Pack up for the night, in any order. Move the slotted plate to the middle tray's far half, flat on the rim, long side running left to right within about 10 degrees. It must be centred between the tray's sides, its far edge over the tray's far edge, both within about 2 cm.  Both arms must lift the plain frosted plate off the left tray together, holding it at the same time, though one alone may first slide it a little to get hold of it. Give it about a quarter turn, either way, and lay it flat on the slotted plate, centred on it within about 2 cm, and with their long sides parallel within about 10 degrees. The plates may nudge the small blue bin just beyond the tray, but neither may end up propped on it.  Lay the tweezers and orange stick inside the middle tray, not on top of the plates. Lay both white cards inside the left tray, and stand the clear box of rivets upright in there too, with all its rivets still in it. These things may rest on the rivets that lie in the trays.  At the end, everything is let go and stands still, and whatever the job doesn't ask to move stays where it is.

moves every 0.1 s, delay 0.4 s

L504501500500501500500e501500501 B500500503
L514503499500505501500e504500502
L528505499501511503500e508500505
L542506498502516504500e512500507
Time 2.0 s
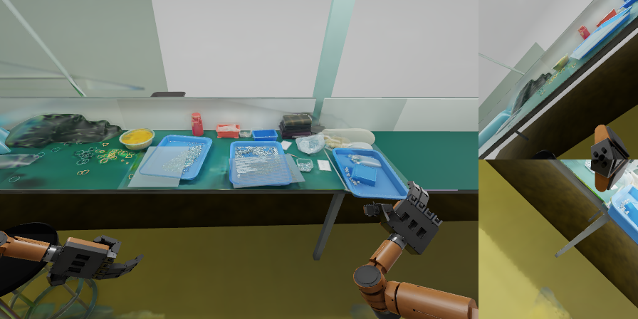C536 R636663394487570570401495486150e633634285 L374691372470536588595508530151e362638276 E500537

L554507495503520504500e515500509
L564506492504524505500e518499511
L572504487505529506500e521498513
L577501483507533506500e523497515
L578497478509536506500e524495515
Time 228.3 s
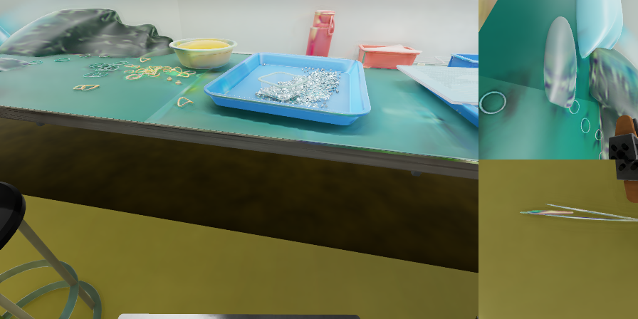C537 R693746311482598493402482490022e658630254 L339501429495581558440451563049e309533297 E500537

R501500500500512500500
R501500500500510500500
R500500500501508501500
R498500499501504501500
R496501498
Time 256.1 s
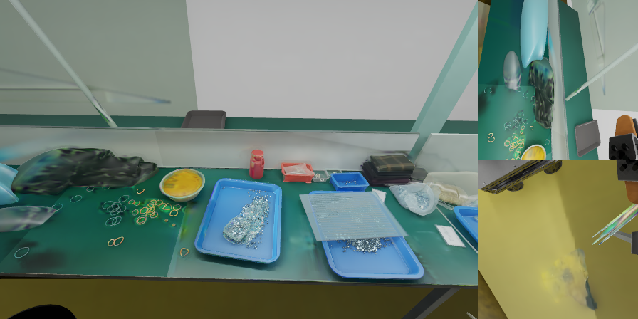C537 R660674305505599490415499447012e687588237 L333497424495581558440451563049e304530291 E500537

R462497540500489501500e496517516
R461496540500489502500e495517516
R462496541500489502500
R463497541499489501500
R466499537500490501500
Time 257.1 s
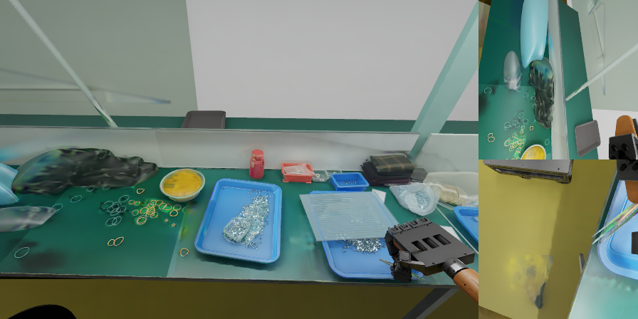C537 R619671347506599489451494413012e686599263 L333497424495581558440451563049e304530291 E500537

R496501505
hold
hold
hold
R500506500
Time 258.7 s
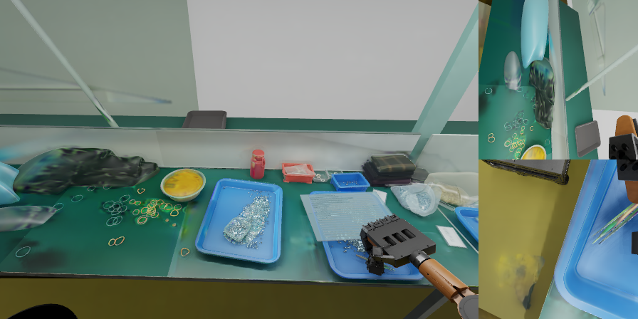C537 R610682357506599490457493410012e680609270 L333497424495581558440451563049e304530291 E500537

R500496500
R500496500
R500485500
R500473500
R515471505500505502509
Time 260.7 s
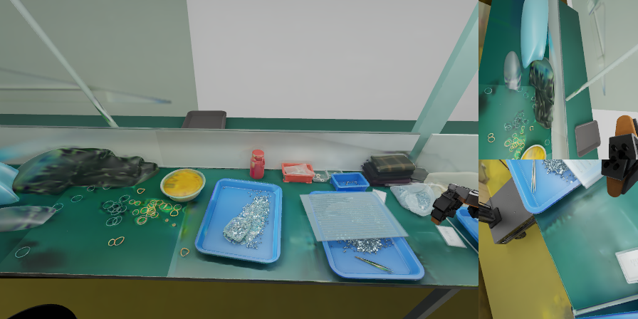C537 R681662381464593489411462474104e690595271 L333497424495581558440451563049e304530291 E500537

R500517500
R500512500
R500506500
hold
hold
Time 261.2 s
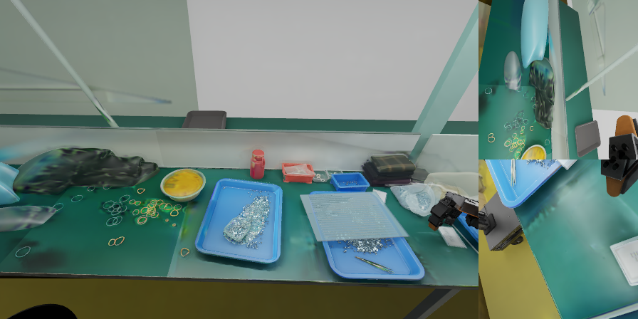C537 R685675383462592490411461479104e686601273 L333497424495581558440451563049e304530291 E500537

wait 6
R497500495
R494500491
R492500488
R491501485
R491501484
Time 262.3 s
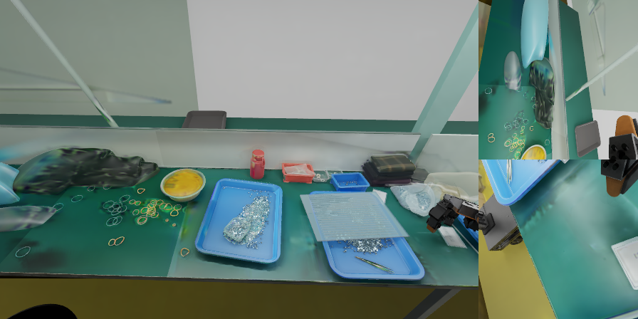C537 R685677383462592490411461479104e685602273 L333497424495581558440451563049e304530291 E500537

R490501484
R490501484
R490501483
R490501483
R490501484
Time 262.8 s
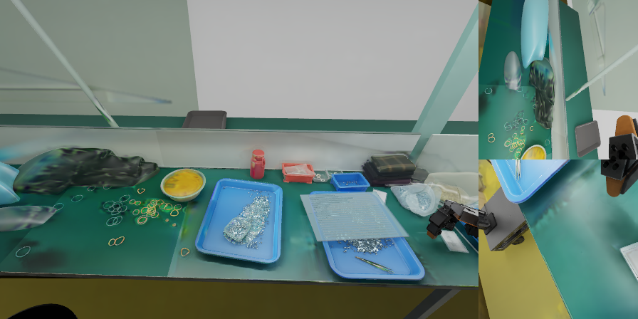C537 R680677376462592490410461479105e686602268 L333497424495581558440451563049e304530291 E500537

R490501484
R491500483
R491500483
R490501484
R490501484
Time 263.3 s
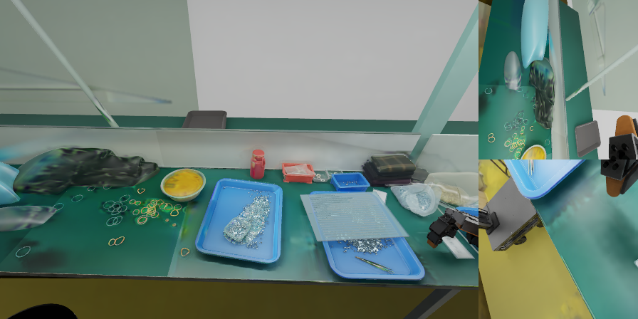C537 R675678367462592490410461479105e686602263 L333497424495581558440451563049e304530291 E500537

R490501484
R490501483
R490500483
R492500486
R493501490
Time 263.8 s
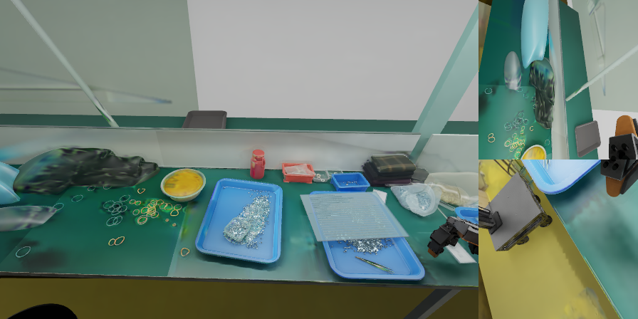C537 R669678358462592490410461479105e685602256 L333497424495581558440451563049e304530291 E500537

R497496496
R501492501
R505488507
R508485511
R507487511
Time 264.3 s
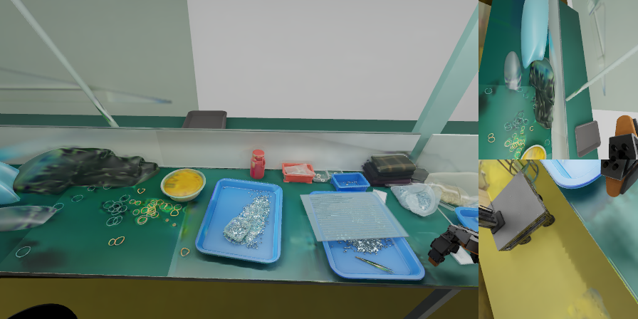C537 R665677352462592490411461479104e685602253 L333497424495581558440451563049e304530291 E500537

R505490509
R502494504
R500498501
hold
hold
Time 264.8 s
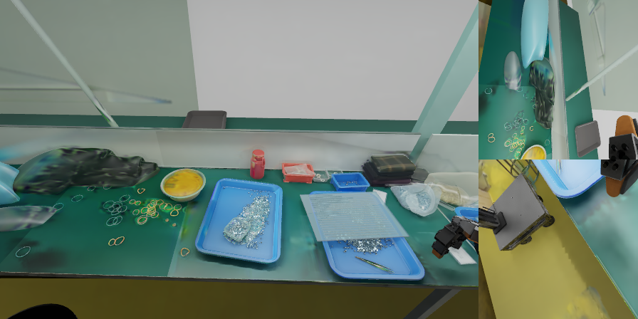C537 R668671356462592490411461479104e687600255 L333497424495581558440451563049e304530291 E500537

R501498501499505501506
R501497502499510502506
R498494506498517503512
R498493507497523505511
R495491510499524506513
R497491509498524505510
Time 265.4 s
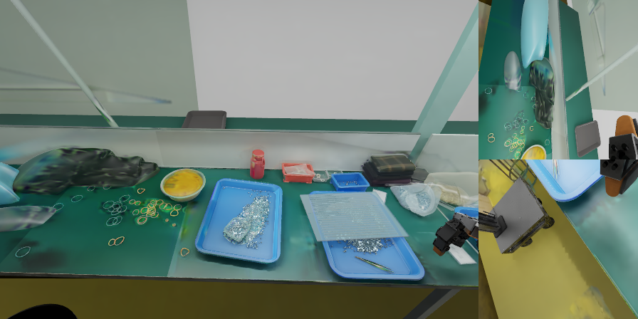C537 R669670356461592491410460484109e685602258 L333497424495581558440451563049e304530291 E500537

R497492509498524506514
R497493509498525506511
R497501508498523505511
R497508508498520505508
R498514505498510503500
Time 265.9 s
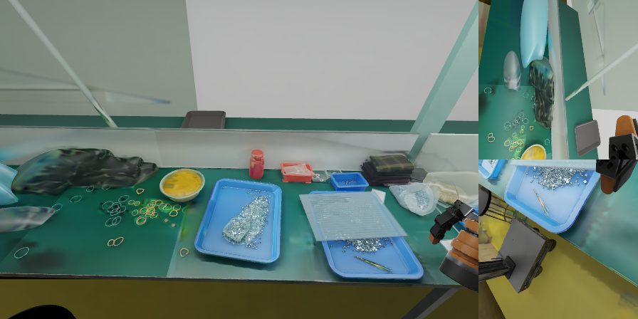C537 R669666359453588506416453527135e672617274 L333497424495581558440451563049e304530291 E500537

R499518502
R500516499e493506494
R500512499e492506495
R499506500
hold
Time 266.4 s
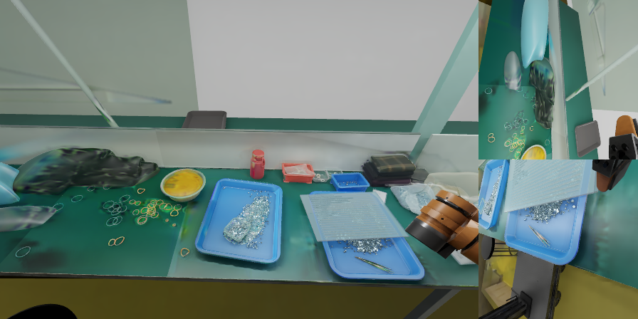C537 R668670362450585519433449554150e659623289 L333497423495581558440451563049e304530291 E500537

hold
hold
R500501500
R500503500
R497502497
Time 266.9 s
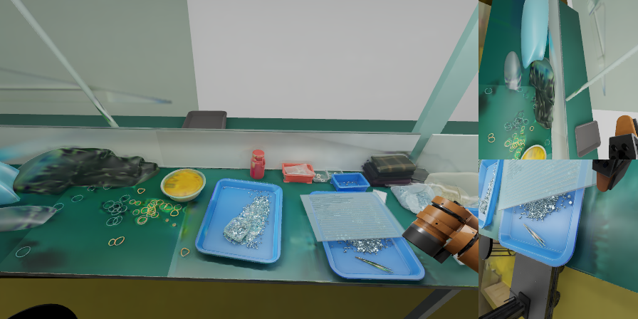C537 R668675362450585519433449554150e657625287 L333497424495581558440451563049e304530291 E500537

R493501494500498500500
R489501492500496500500
R487501491500496500500
R486500490500496500500
R486500489500495500500
R486501489500496500500
R487501489500496500500e493506488
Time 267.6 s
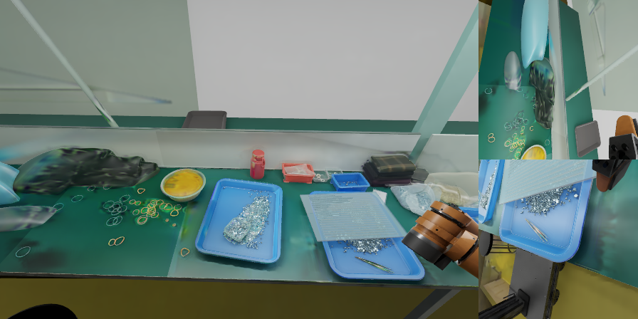C537 R665675360450585517431449551150e656625284 L333497424495581558440451563049e304530291 E500537

R487500489500496500500e493506488
R487500489500497500500
R491500492
R495501494500499500500
R493500493500498500500
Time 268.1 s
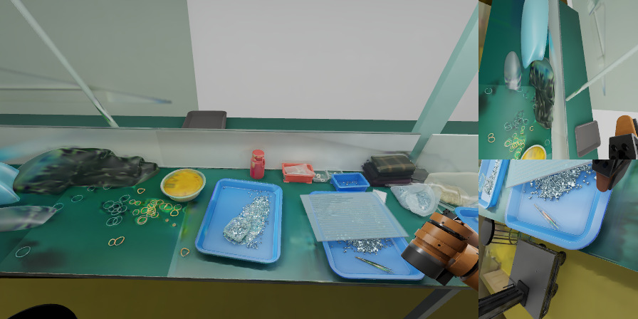C537 R658675354449585513427449545150e655627278 L333497424495581558440451563049e304530291 E500537

R490500490500497500500
R490500490500497500500
R491500490499497500500e492505488
R493500492e490505488
R495501494500499501500
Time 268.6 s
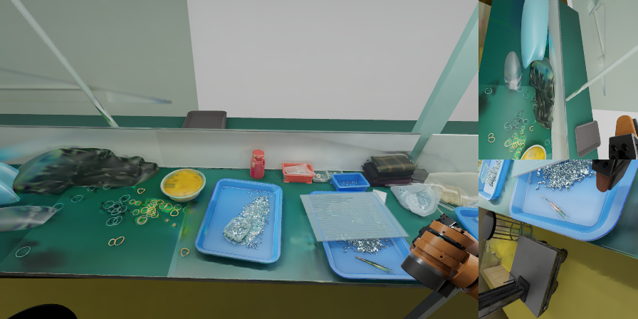C537 R653675349449585511425449542150e654629274 L333497424495581558440451563049e304530291 E500537

R493500491500497501500
R490500487500497500500
R490501486500497500500e492503483
R490501486500496500500e490504481
R491500488
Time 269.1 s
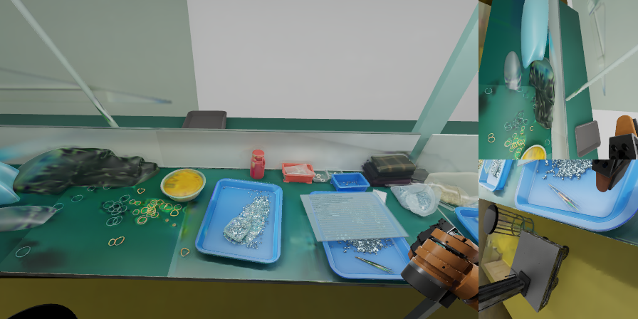C537 R649675345448585508423449539150e651630269 L333497424495581558440451563049e304530291 E500537

R493500490500498500500
R498496496
R503491500
R507486503e493503502
R511484505e492504503
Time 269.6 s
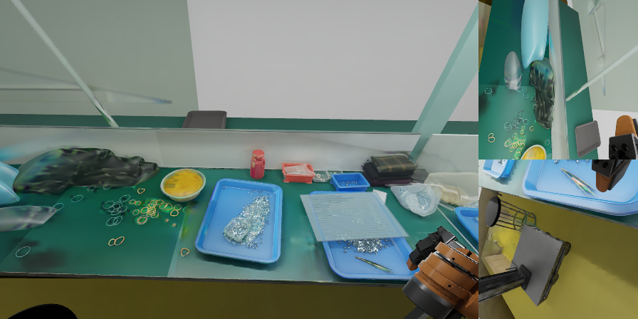C537 R643675338448585506421449534150e648631262 L333497424495581558440451563049e304530291 E500537

R510487506
R509489505
R505494503
R501498501e495502500
Re494502499
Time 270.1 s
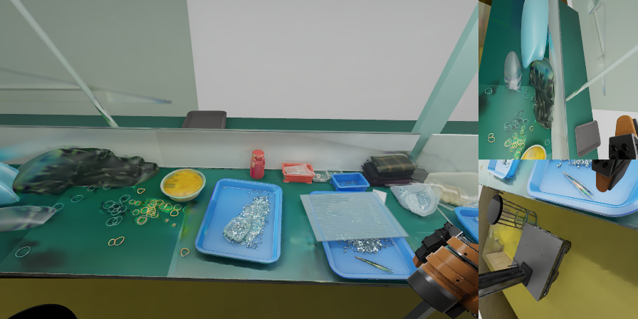C537 R647670339448585505421449533150e647632262 L333497424495581558440451563049e304530291 E500537

hold
hold
hold
hold
hold
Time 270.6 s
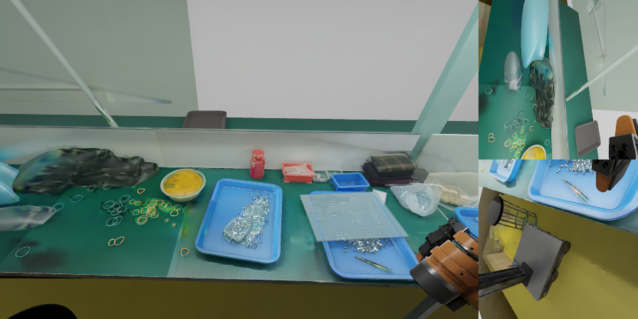C537 R649667340448585505421449533150e648632262 L333497424495581558440451563049e304530291 E500537

R507500505502499498500
R514500509504497497500
R530500517508494492492
R544499526512492488492e530484474
R545500526512487487492
R542500527512484487492
R532500522508480489492
R521500518504477490492
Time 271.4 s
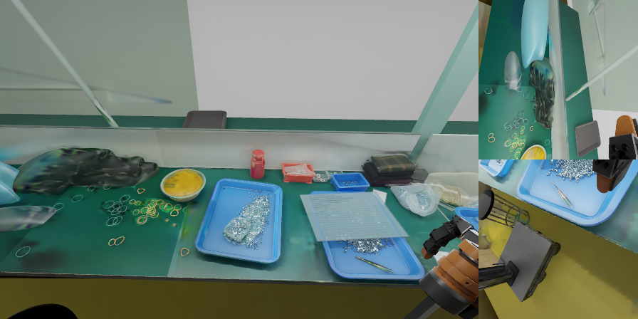C537 R661667349456589513413455519142e657626256 L333497424495581558440451563049e304530291 E500537

R509499509500475493492
R498500501497474495493
R493499487492476498493
R489499475486477500493
R489505475487480500495
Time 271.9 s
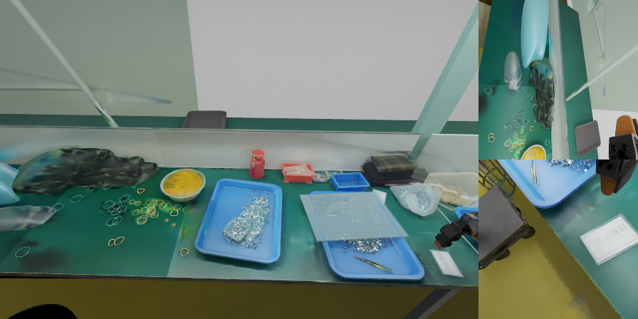C537 R673667361466593513407469479122e676611246 L333497424495581558440451563049e304530291 E500537

R490513476489483500495
R496518487494491500500
R502521498
R500517500
R499511500
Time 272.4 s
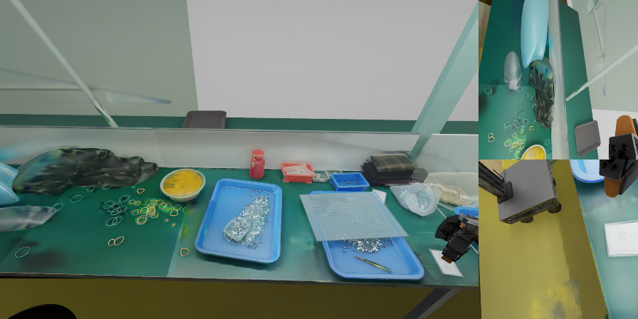C537 R667669351468593480424462447105e691587243 L333497424495581558440451563049e304530291 E500537

R499506500
hold
hold
hold
hold
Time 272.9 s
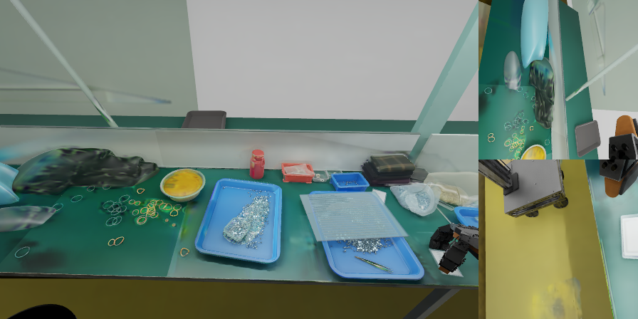C537 R667677350469592476426461445104e691589243 L333497424495581558440451563049e304530291 E500537

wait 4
R499500495
R499500491
R498501487
R497501484
R497501483
R497501483
R497500483
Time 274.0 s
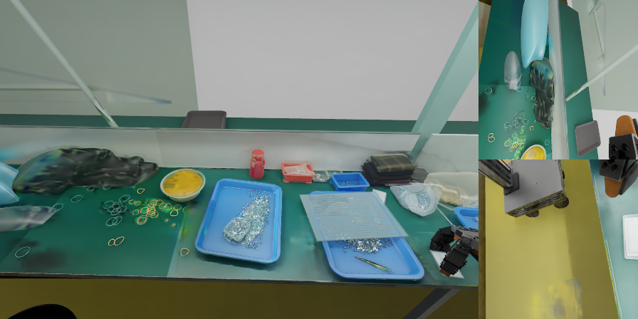C537 R666677347469592476426461445105e690589241 L333497424495581558440451563049e304530291 E500537

R497500482
R497500482
R498500483
R498500486
R498500489
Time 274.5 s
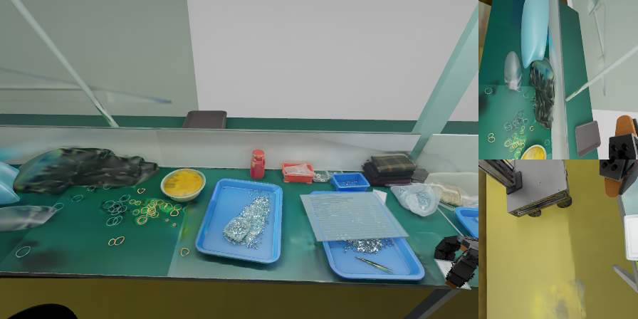C537 R664678338469592476426461445105e688586234 L333497424495581558440451563049e304530291 E500537

R500496496
R501492503
R501488509
R502485513
R502487512
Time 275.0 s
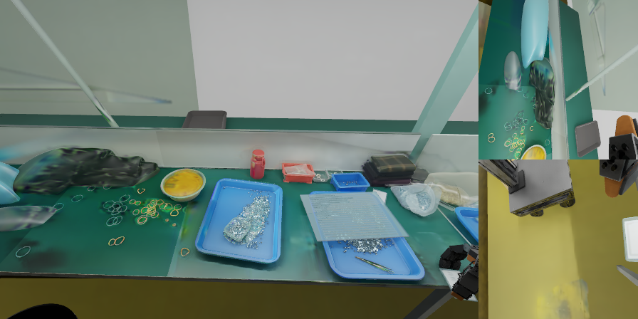C537 R663677331469592476426461445104e687583229 L333497424495581558440451563049e304530291 E500537

R501490509
R501494505
R500498501
hold
hold
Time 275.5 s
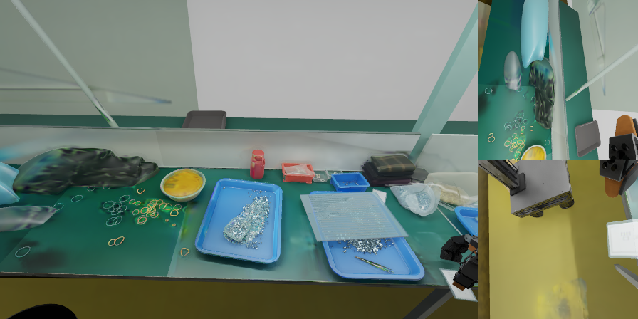C537 R664671336469592476426461445104e689581231 L333497424495581558440451563049e304530291 E500537

hold
R504499498500505501490
R509498495499510503490
R512498492499517505483
R515498490499524506483
R510501492499525507490
R507503495500525507490
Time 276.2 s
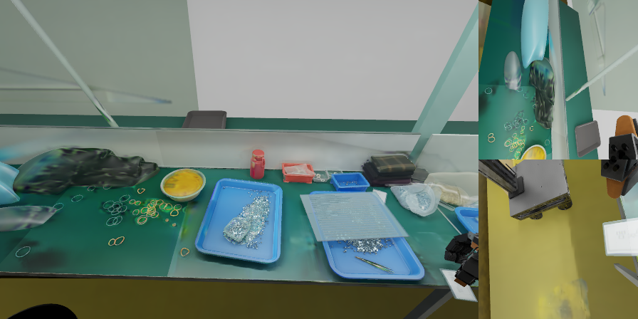C537 R666670335465591478423459451093e688582231 L333497424495581558440451563049e304530291 E500537

R505504496500525507492
R504504496500525507493
R504504497500524508492
R504505498500524508492e484531513
R503503499500519505500
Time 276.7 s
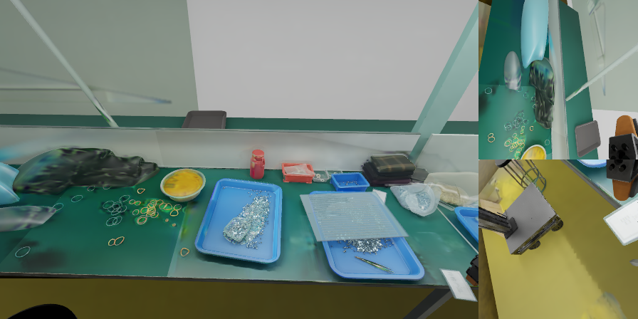C537 R673671331450587496414450489062e683591228 L333497424495581558440451563049e304530291 E500537

R501502500500512503500
R501501500500505502500
hold
hold
hold
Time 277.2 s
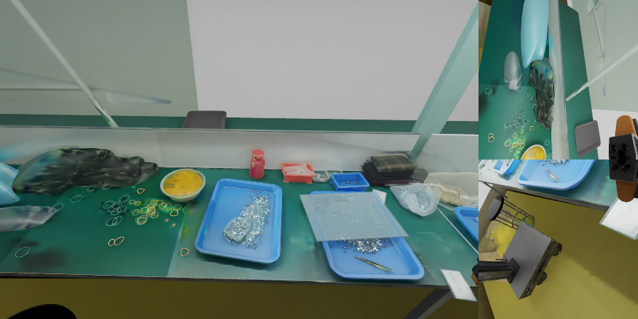C537 R676673329443580518423441524049e675606232 L333497424495581558440451563049e304530291 E500537

hold
R500507500500505500500
R500513501500510500500
R499518501500509500500
R499522501500507500500
R500520501500504500500
R500516500
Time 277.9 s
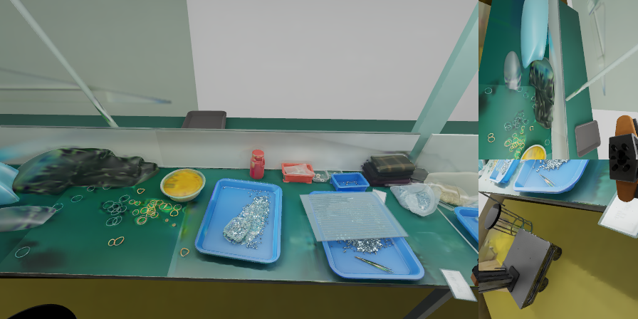C537 R677675329444580523426440530049e672610234 L333497424495581558440451563049e304530291 E500537

R500512499
R500509500
R498505500
R496502499
R495501499500500500488
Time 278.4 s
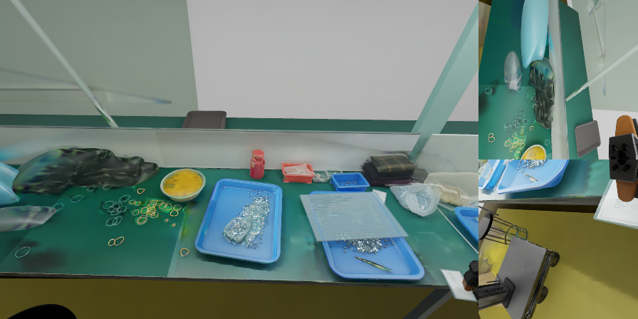C537 R677685330447580528429440537049e667616237 L333497424495581558440451563049e304530291 E500537

R494500499500500500488
R496500500500500500491
R499500500500500500491
hold
hold
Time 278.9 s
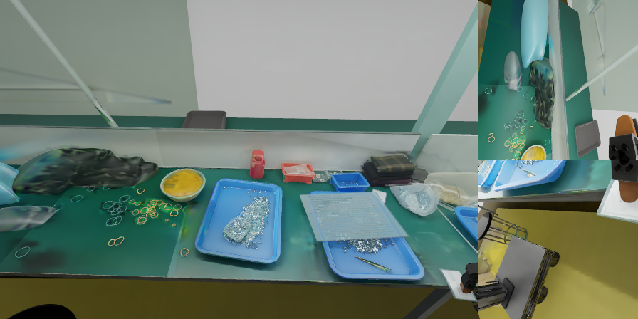C537 R675687329447580528429440537036e666617237 L333497424495581558440451563049e304530291 E500537

hold
R500499500500500500486
R500499500500500500486
R500499500500499500489
R500498500500500500489
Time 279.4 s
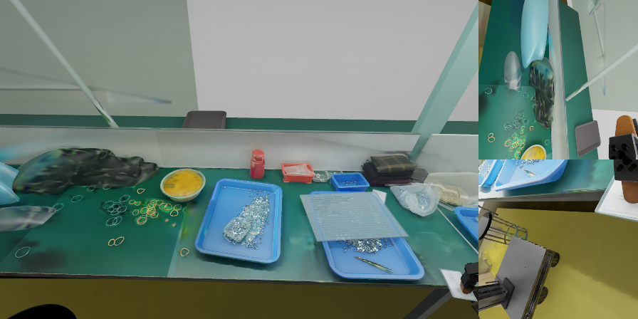C537 R674687329447580528429440537027e665617237 L333497424495581558440451563049e304530291 E500537

Re496502498
hold
R500494500
R500488499
R500483500
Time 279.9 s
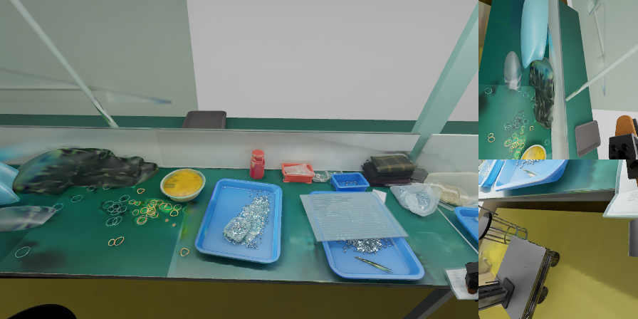C537 R674687329447580527429440537000e665617237 L333497424495581558440451563049e304530291 E500537

R500479501
R500479517
R500480531
R500480535
R500482535
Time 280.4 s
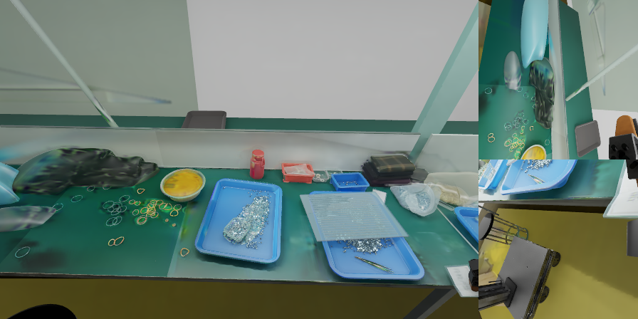C537 R674680329447580527429440537000e666618240 L333497424495581558440451563049e304530291 E500537

R500487525
R500491516
R500496507
R500498501
hold
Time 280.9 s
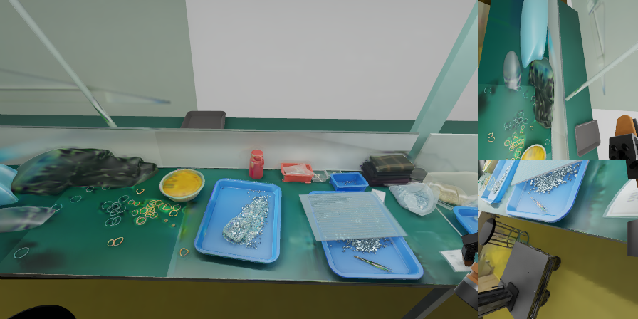C537 R674671345447580527429440536000e667622253 L332497423495581558440451563049e304530291 E500537

hold
R500491500
R499483500
R478484509500494501500
R458487517500488501500
R448490521501486500500
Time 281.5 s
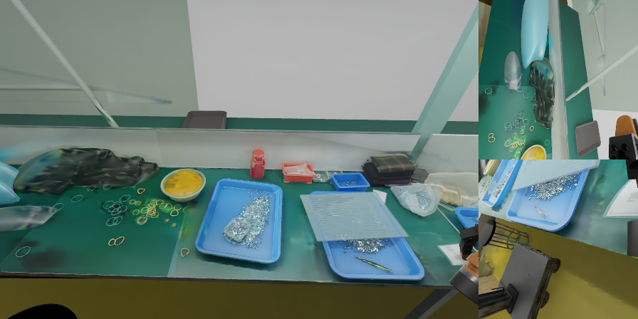C537 R674669346447580527429440537000e666622258 L333497424495581558440451563049e304530291 E500537

R442492522501485500500
R440492522500485500500
R441492523500484500500
R440492523501484501500e472509526
R440492522501484501500e470508525
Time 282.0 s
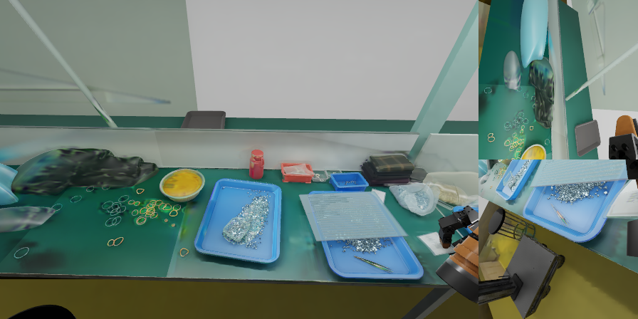C537 R656663354443580517423440523000e663624266 L333497424495581558440451563049e304530291 E500537

R439493520500483501500
R439493519500483500500
R439494518501483500500
R439495517501482501500
R439495517500481500500
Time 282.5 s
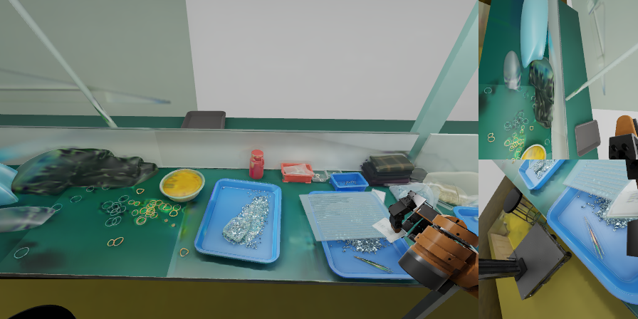C537 R622660366440580498420440498000e650628281 L333497424495581558440451563049e304530291 E500537

R439495516500481500500
R438496517500481501500
R439497518500480500500
R440498519501480500500
R440499520501481501500
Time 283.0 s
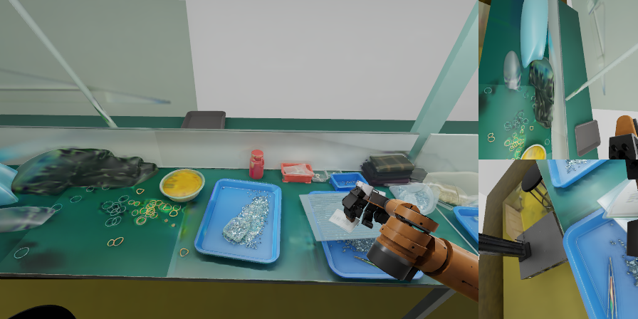C537 R588658375444580477426440470000e637627295 L333497424495581558440451563049e304530291 E500537

R442501524500482500500
R444502528500483500500
R446504533501484500500
R449506536501485500500
R454508535500486500500
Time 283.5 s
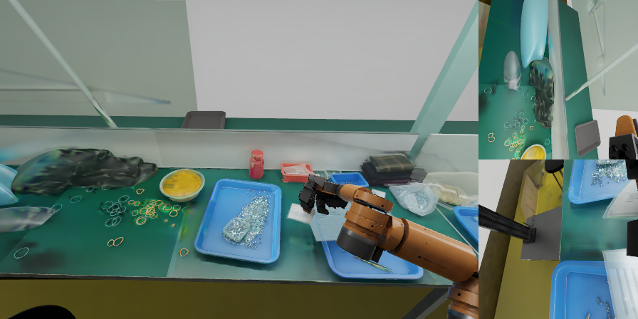C537 R555658385457580458443439445000e624621308 L333497424495581558440451563049e304530291 E500537

R458510534500488500500
R474516521501493500500
R489521507
R496521501
R498516499
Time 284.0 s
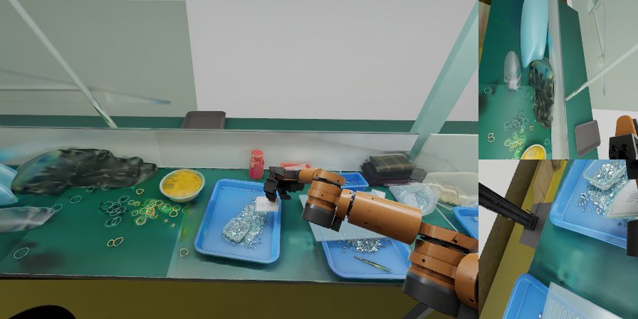C537 R527664404471579446462439430000e605608320 L333497423495581558440451563049e304530291 E500537

R498508499
R498501499
R498499499
R498499499
R498499499
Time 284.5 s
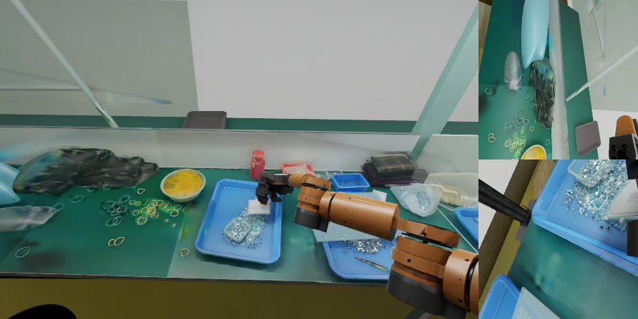C537 R523674408473580446464440429000e594604320 L333497423495581558440451563049e304530291 E500537

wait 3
R500502498
R499504495
R500504496500500500516
R500502497500500500516
R500499499500500500530
R500497501500500500520
R499494504500500500520
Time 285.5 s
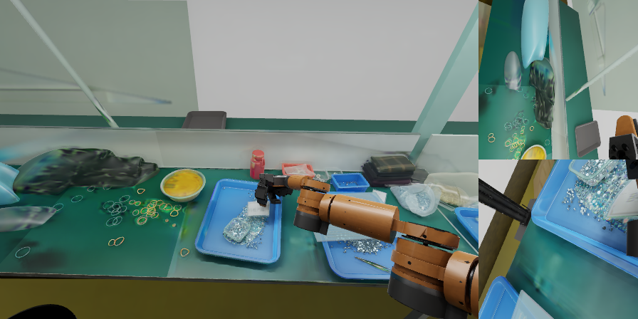C537 R522675406473580446465440428004e594604319 L333497423495581558440451563049e304530291 E500537

R498492506500500500515
R498486507500500500514
R498481507500500500510e501487509
R508471506500502500509e520492514
R521464505500504499506
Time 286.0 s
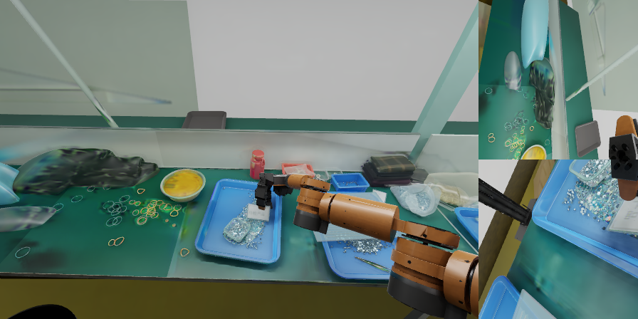C537 R521673407474580446465440428055e595603321 L333497423495581558440451563049e304530291 E500537

R540469504500508499511
R558475504500511498510
R563478504499512498512
R562478504499512498509
R563480504500512497512
